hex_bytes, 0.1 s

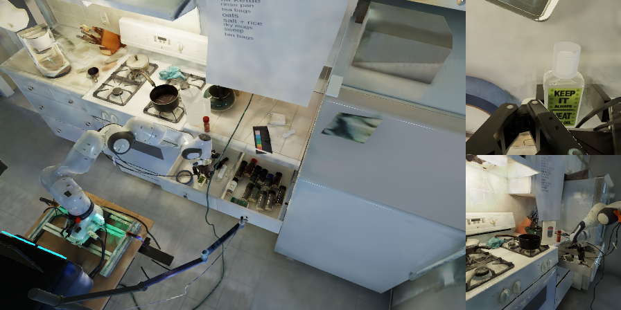R -189 1616 928, -10 97 -22, 91 0 -41, 52. Camera 1638, 0 82 57, 100 0 0

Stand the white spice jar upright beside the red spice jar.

7F38007DC800800800682
